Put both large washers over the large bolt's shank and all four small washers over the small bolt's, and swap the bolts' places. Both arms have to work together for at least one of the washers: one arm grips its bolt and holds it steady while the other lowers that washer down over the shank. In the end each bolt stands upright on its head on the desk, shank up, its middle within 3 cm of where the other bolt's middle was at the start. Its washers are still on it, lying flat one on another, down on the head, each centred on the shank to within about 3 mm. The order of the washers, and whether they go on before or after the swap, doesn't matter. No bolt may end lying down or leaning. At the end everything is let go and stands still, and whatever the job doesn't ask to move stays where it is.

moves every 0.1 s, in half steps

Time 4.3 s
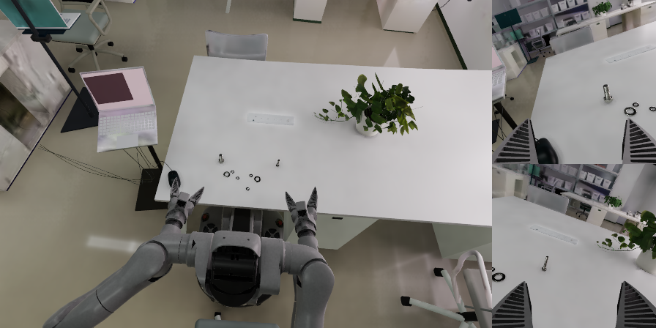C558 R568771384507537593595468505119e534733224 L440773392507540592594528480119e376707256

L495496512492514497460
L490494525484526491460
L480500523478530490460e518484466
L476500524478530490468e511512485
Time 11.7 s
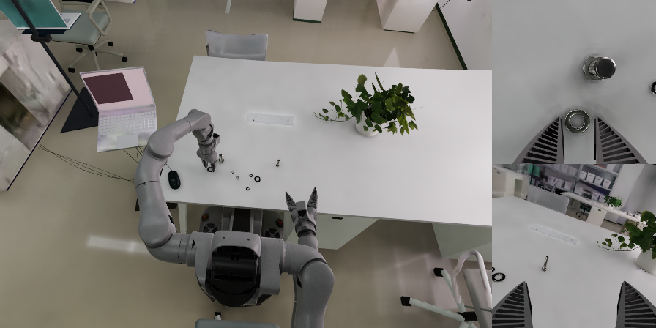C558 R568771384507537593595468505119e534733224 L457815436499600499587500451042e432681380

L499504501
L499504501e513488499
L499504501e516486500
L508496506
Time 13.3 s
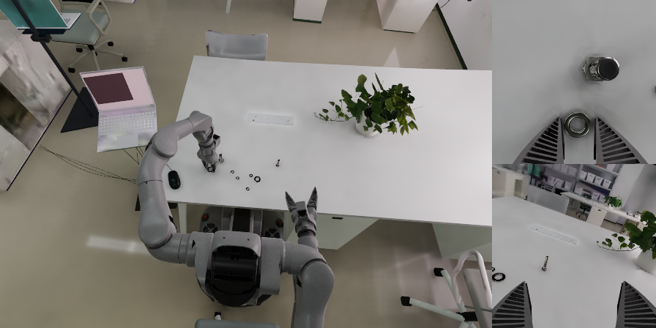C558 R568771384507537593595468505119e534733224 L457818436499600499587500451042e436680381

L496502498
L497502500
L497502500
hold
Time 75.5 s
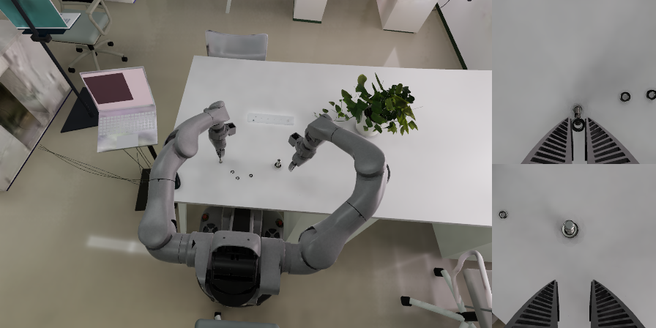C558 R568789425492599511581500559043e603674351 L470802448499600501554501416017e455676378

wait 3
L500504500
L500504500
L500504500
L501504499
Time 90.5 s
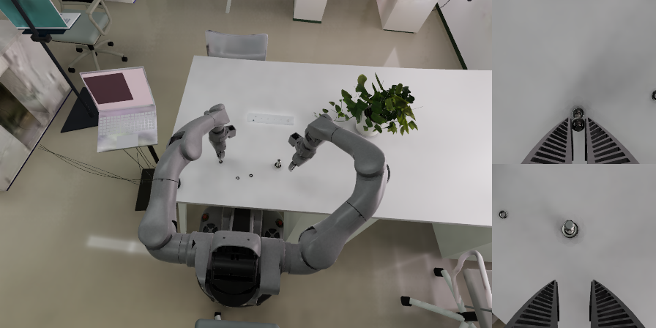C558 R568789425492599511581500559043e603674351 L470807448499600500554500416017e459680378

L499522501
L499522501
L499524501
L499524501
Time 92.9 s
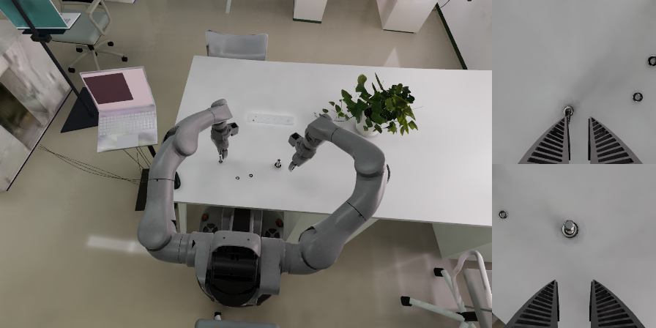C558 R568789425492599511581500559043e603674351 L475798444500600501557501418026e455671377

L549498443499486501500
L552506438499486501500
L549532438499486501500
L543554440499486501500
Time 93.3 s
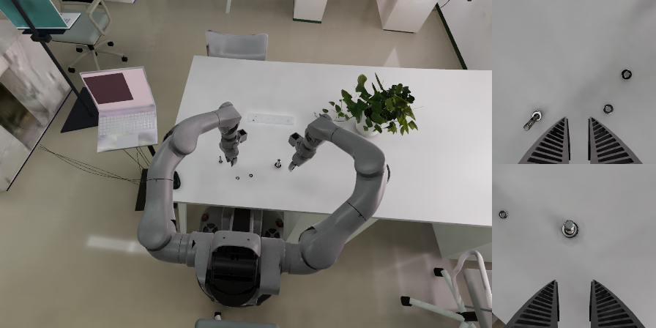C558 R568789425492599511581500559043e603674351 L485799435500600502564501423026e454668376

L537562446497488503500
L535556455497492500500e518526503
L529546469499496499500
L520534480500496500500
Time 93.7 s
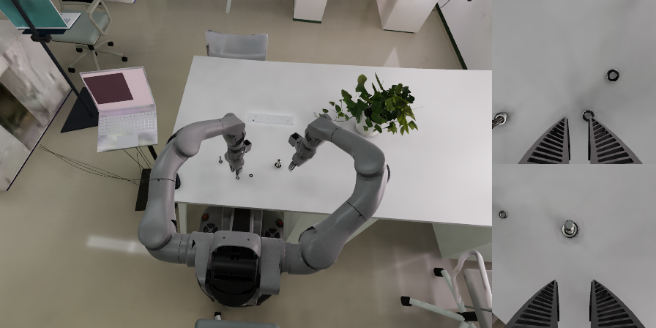C558 R568789425492599511581500559043e603674351 L492811426499600501569501428026e456673377

L515526484
L512522487
L508516491
L506512492500498500500
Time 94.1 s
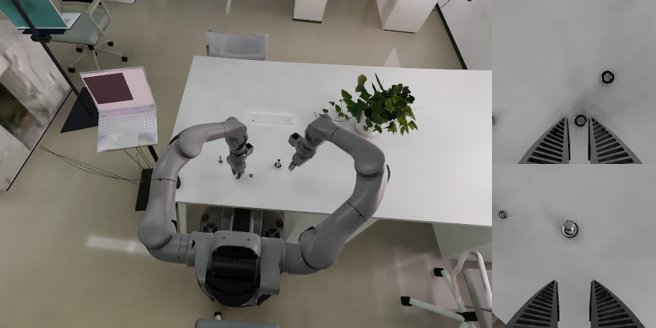C558 R568789425492599511581500559043e603674351 L494814424499600501570501429026e458675377

L503506495
L502504496
hold
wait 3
L502506496
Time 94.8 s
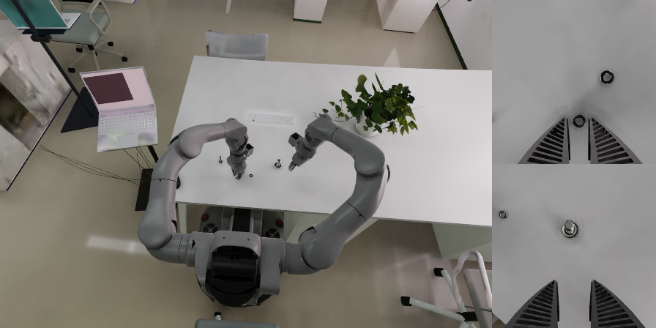C558 R568789425492599511581500559043e603674351 L495815423499600501571501429026e458676378

L502510496
L500512497
L499508499
L500504500
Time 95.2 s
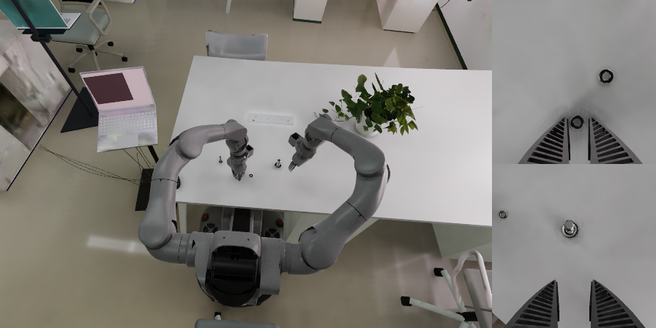C558 R568789425492599511581500559043e603674351 L495817423499600500571501429026e458677378

L500502503
L500502503
hold
L498502504
hold
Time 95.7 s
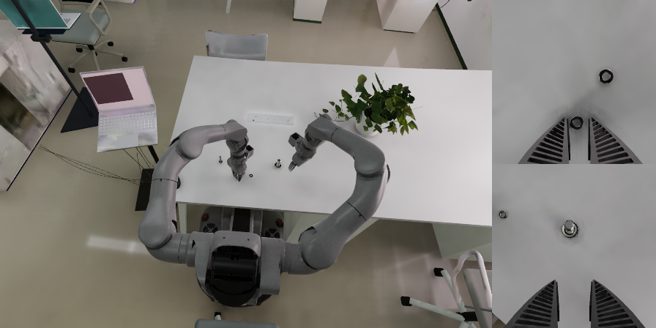C558 R568789425492599511581500559043e603674351 L495817423499600500571501429026e458677378

L499504501
L500504500e510500496
L500506500e513500497
hold
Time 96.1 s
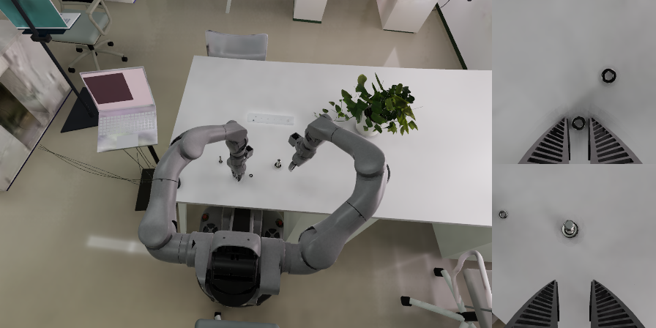C558 R568789425492599511581500559043e603674351 L494818423499600500571501429026e459677377

L503502500500500500495
L503502500499500499495
L501500501500500500495
hold
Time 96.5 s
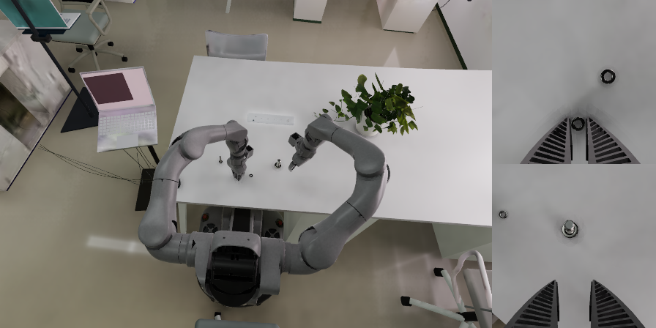C558 R568789425492599511581500559043e603674351 L495818423499600500570501429019e460677377

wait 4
L501502499
L501504499
L500504500500500500495
L500504500500500500495
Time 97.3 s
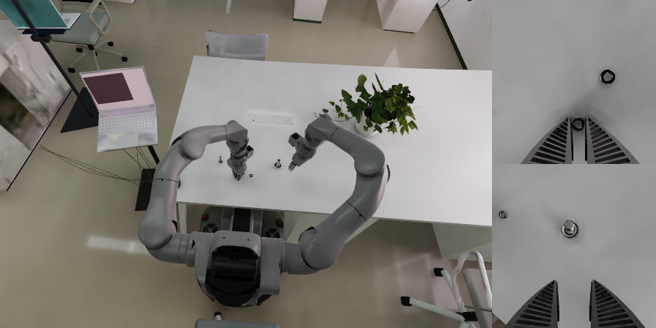C558 R568789425492599511581500559043e603674351 L495818423499600500571501429017e460677377

L500500500500500500495
L499500499500500500495
L499500499500500500495
L500500500500500500508
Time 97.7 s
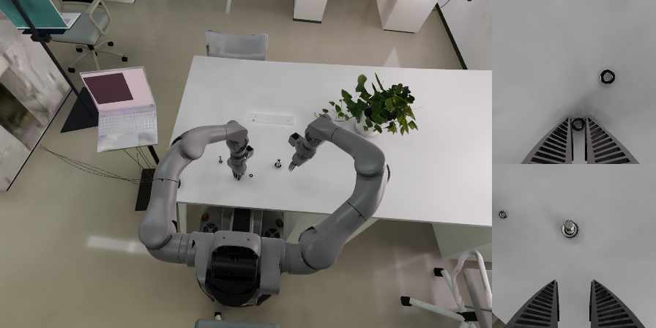C558 R568789425492599511581500559043e603674351 L495818423499600500571501429017e460677377

hold
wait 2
L496486504
L493474507
L482456516500504500500
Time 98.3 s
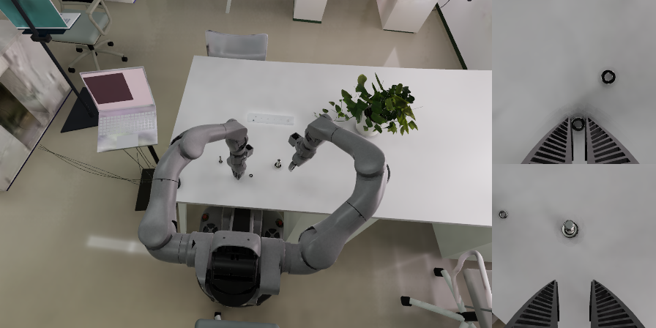C558 R568789425492599511581500559043e603674351 L494815424499600500570501429017e459675377

L476446521500508500500
L461432537500510500500
L450424547500510500500
L444426558501510501500
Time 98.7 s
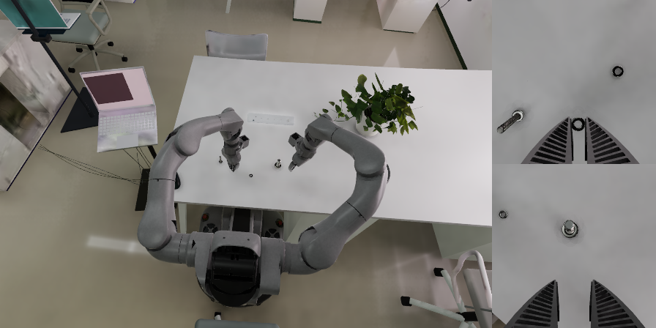C558 R568789425492599511581500559043e603674351 L487803430500600499565500424017e456670376

L443434559501512501500
L440460562501512501500
L441478563503512500500
L453496555501512499500
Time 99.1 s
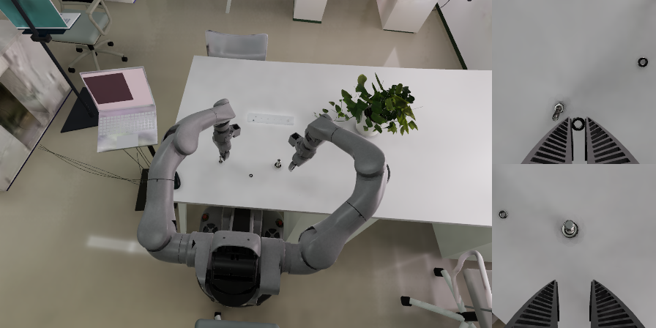C558 R568789425492599511581500559043e603674351 L475796442499600500558501418017e456669376

L460504546500512500500
L474514531500508500500
L486516520
L492518509
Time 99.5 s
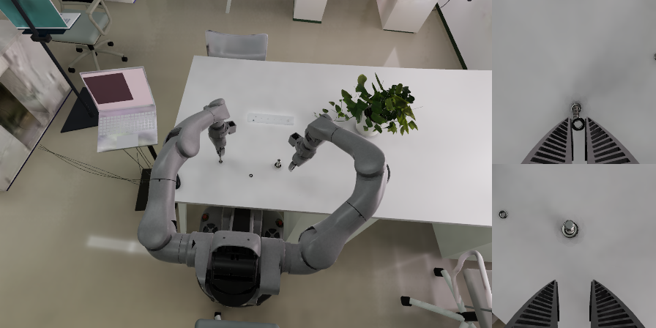C558 R568789425492599511581500559043e603674351 L470798448500600500554500416017e457674377

L496518504
L499514501
L497510503
L497506503
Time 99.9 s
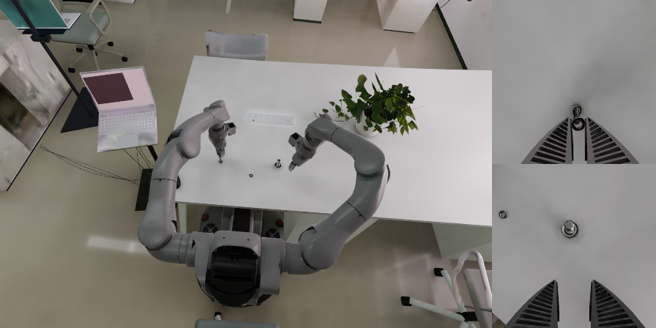C558 R568789425492599511581500559043e603674351 L470801448500600500554500416017e458676378

L497502503
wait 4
L497502503
L497506503
L497506500
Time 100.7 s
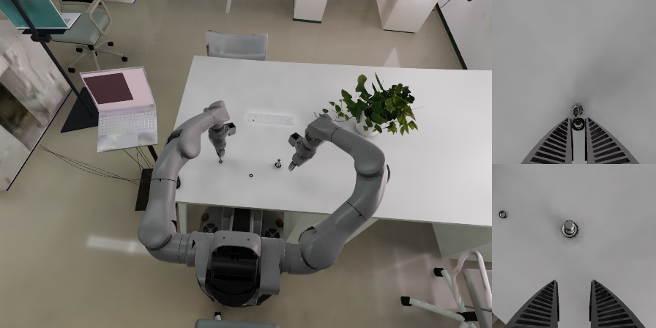C558 R568789425492599511581500559043e603674351 L470802448499600500554500416017e458676378

L499506499
L500506497
L500506497
L501506499
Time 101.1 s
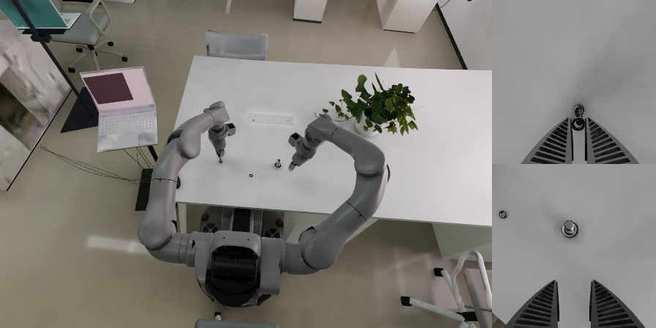C558 R568789425492599511581500559043e603674351 L470803448499600500554501416017e458677378

L503506497
L500506497
L500506497
L502506496
L502506496
L502506496
L502504496
L502504496
L502504496
L502506496
L502506496
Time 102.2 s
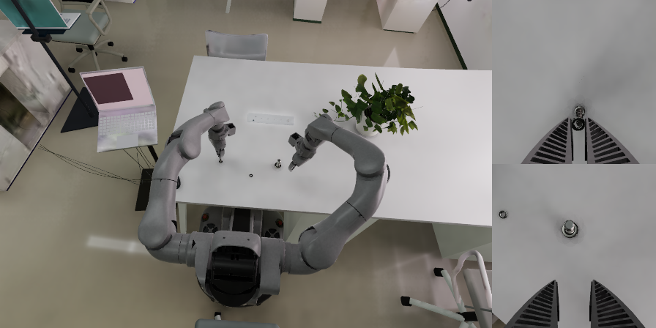C558 R568789425492599511581500559043e603674351 L470803449499600501554501416017e458677378

L500504494
L500504494
L500506494
L500506494
L500504494
L500500494
L500496494
L500492494
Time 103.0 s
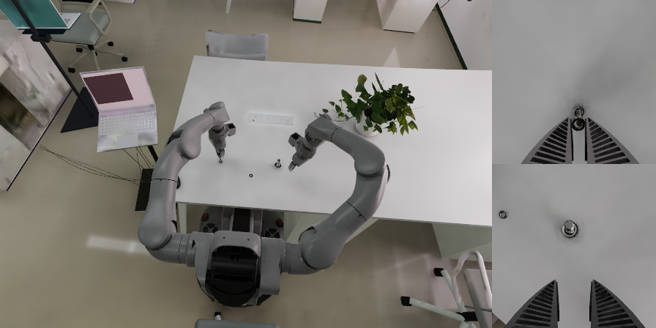C558 R568789425492599511581500559043e603674351 L470803448499600500554501416017e458677378

L500488497
L500490497
L500496497
hold
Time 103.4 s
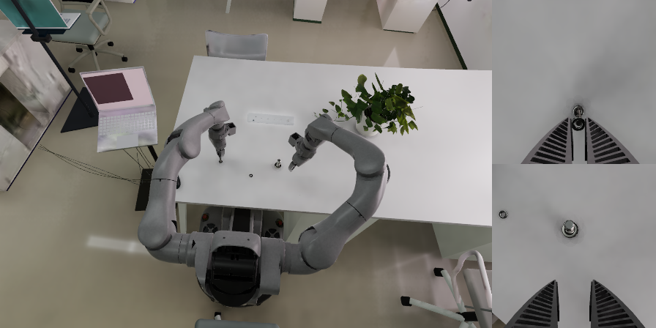C558 R568789425492599511581500559043e603674351 L470802448499600500554501416017e458676378

hold
L497500497
L497500497
hold
L499502496
L499504496
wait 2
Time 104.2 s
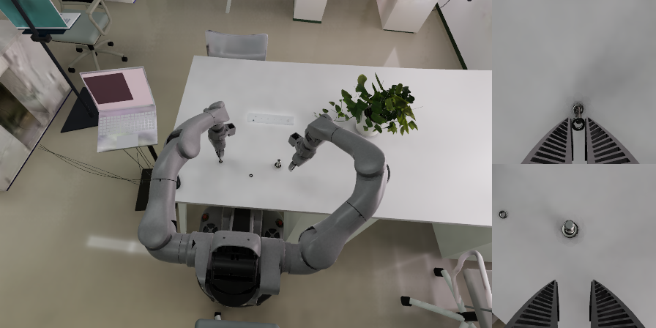C558 R568789425492599511581500559043e603674351 L469802448499600500554501416017e457676378

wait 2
L504500499
L504502499
hold
L501504499
L501506499
L501506499
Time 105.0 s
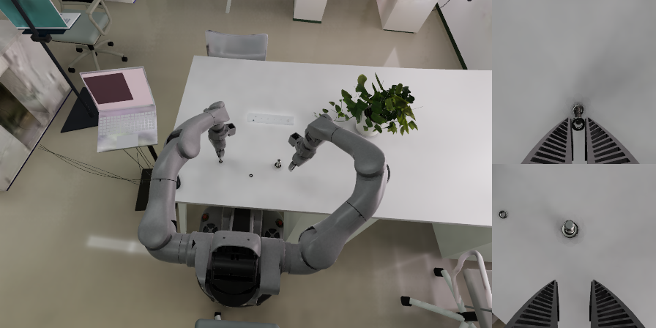C558 R568789425492599511581500559043e603674351 L470802448499600500554501416017e457676378

L501506499
L503506500
L503508500
L503508500
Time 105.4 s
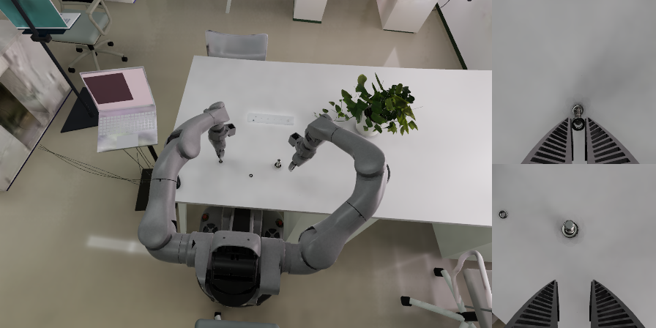C558 R568789425492599511581500559043e603674351 L470803448499600500554501416017e457677378

L501506499
L501506499
L501506499
L501506499
L501506499
L503506497
L503506497
L503506497
L503506497
L501506499
L501506499
L503506497
L503506497
L502500496
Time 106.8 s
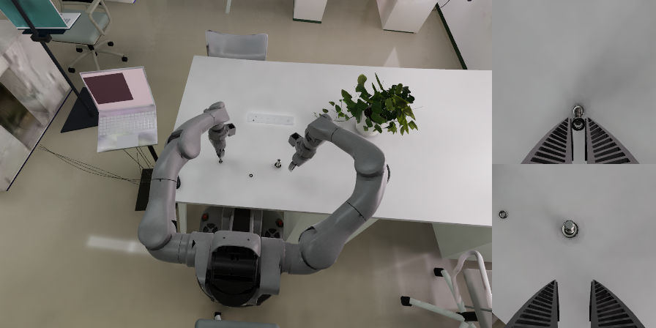C558 R568789425492599511581500559043e603674351 L470803448499600500554501416017e457677378

L500496497
L501492499
L501490499
L500492500
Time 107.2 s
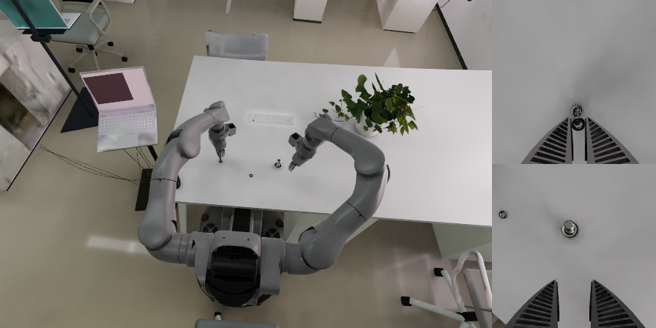C558 R568789425492599511581500559043e603674351 L470802448499600500554501416017e457676378

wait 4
L499504499
L499506499
L499506499
L497506500
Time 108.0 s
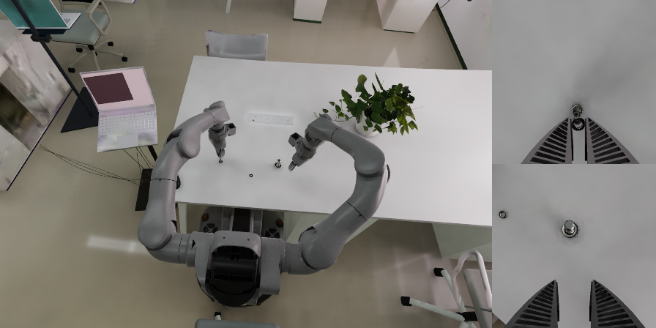C558 R568789425492599511581500559043e603674351 L470802448499600500554501416017e457676378

L500508500
L500508500
L501508501
L500506503
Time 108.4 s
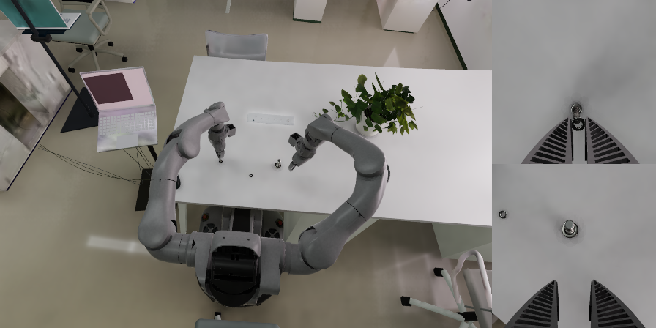C558 R568789425492599511581500559043e603674351 L470803447499600500554500416017e457676378

L501506504
L503508503
L501508501
L503506500
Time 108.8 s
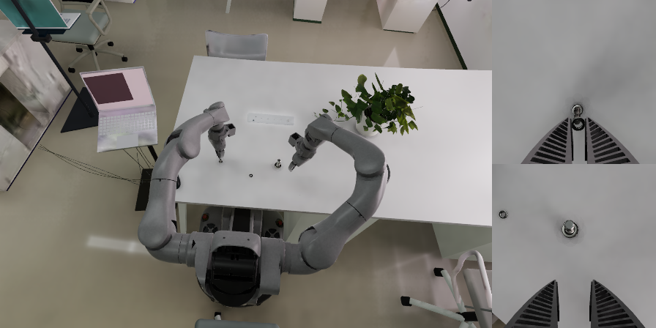C558 R568789425492599511581500559043e603674351 L470803448499600500554501416017e457677378

L501506499
L501506499
L501506499
L501506499
L501506499
L501506499
L501506499
L501506499
L501506499
L501506499
L501506499
L501502499
L501496499
L501492499
L501490499
L501492501
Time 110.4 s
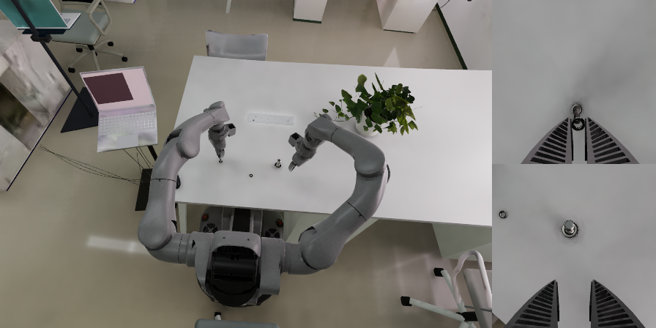C558 R568789425492599511581500559043e603674351 L470802447499600500554501416017e457676378

hold
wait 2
L501502501
L501504501
L500506503
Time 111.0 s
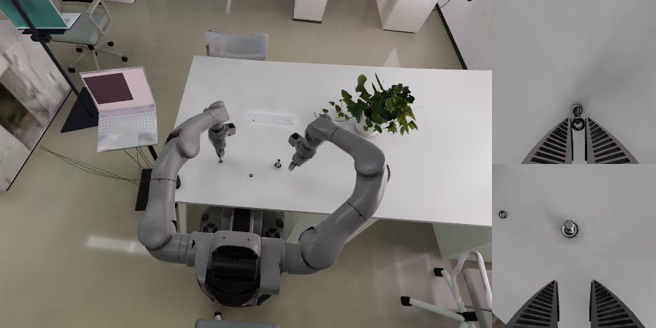C558 R568789425492599511581500559043e603674351 L470802448499600500554501416017e457676378

L500508500
L501508501
L501506501
L501506501
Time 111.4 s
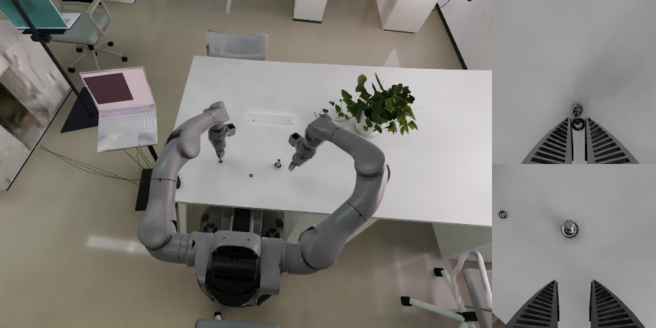C558 R568789425492599511581500559043e603674351 L470803447499600500554500416017e457677378

L501506501
L501508501
L501508501
L503508500
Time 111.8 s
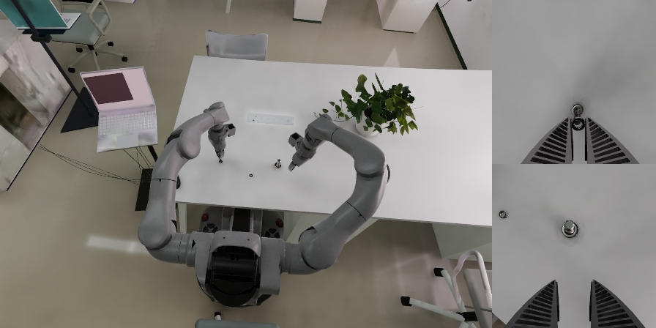C558 R568789425492599511581500559043e603674351 L469803448499600500554501416017e457677378

L503506500
L504506499
L504506499
L504506499
L503506497
L503506497
L503506497
L503506497
L503506497
L503506497
L503506497
L503506497
L503502497
L503496497
L503492497
L503490500
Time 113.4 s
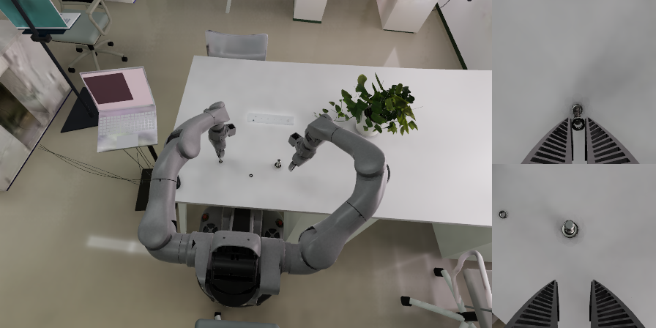C558 R568789425492599511581500559043e603674351 L470802447499600500554500416017e457676378

L503494500
hold
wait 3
L500502503
L500504506
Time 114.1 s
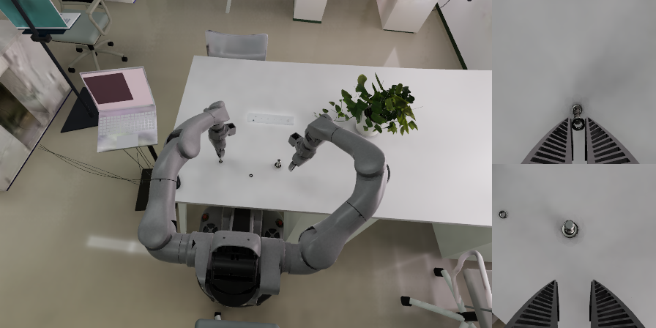C558 R568789425492599511581500559043e603674351 L470802448499600500554500416017e457676378

L500504506
L498504504
hold
hold
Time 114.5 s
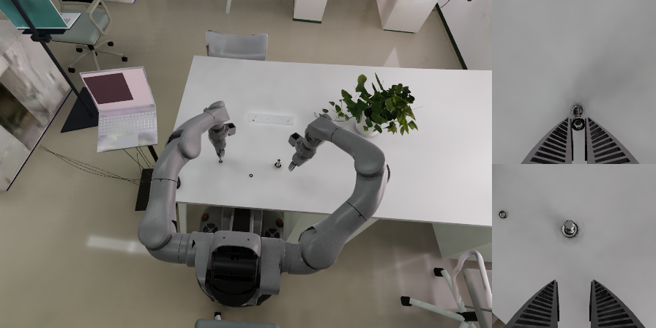C558 R568789425492599511581500559043e603674351 L470802448499600500554500416017e458677378

hold
hold
L500502503
L500502500
L500504500
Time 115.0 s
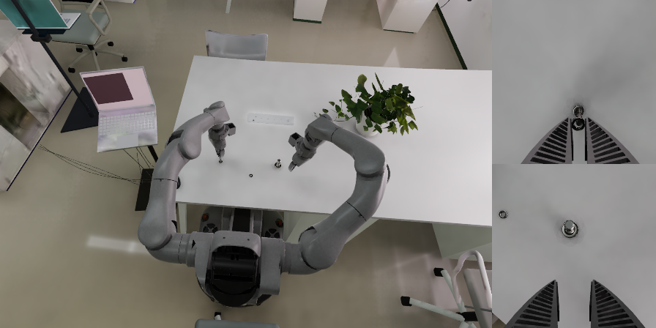C558 R568789425492599511581500559043e603674351 L470802448499600500554500416017e458677378

L500504500
L500504500
L500504500
L501506501
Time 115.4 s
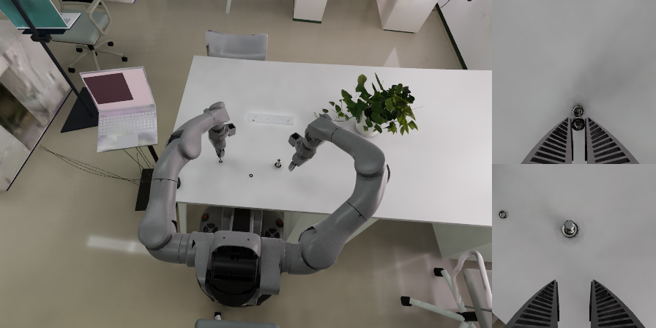C558 R568789425492599511581500559043e603674351 L470803448499600500554500416017e458678378

L501506501
L500506500
hold
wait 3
L501508499
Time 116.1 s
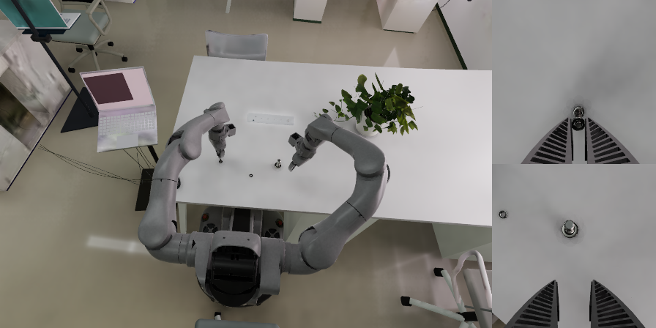C558 R568789425492599511581500559043e603674351 L470804448499600500554501416017e458679378

L501516499
L500520500
L501520501
L501520501
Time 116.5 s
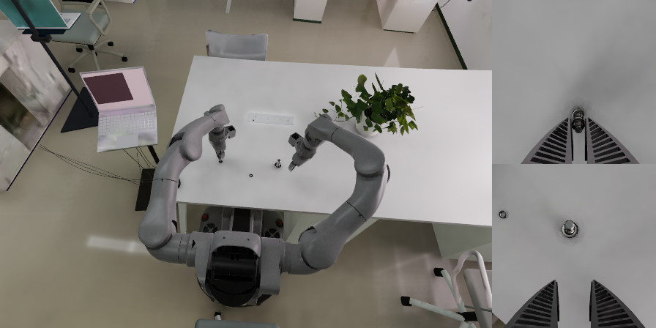C558 R568789425492599511581500559043e603674351 L470808448499600500554500416017e459681378

L501520501
L500520500
L500520500
L501520501
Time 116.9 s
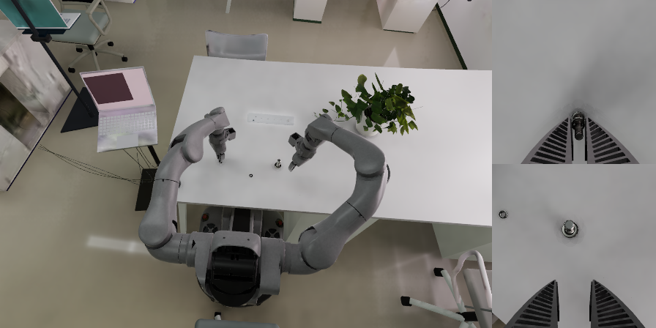C558 R568789425492599511581500559043e603674351 L470812448499600500554500416017e459684378

L501520501
L500512500500502500514
L499504501500502500510
L499500501500500500505
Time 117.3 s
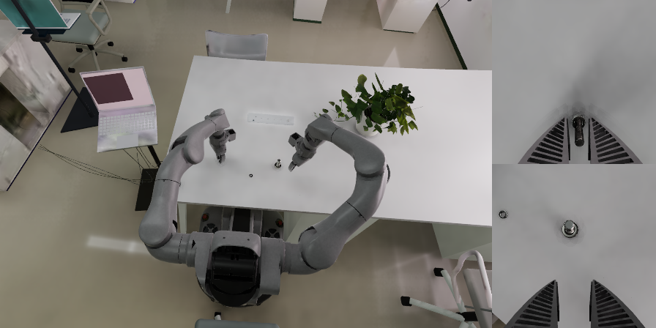C558 R568789425492599511581500559043e603674351 L470814448499600500553500415026e460686378

hold
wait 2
L500484500
L500470500
L500458500
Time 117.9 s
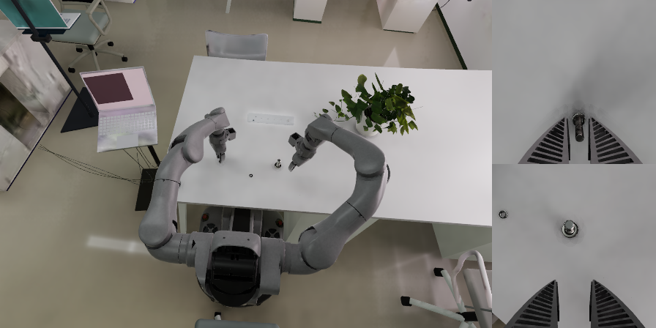C558 R568789425492599511581500559043e603674351 L470812448499600500553500415026e459684378

L500456500
L501456499
L501458499e483466499
L503458497e482466497
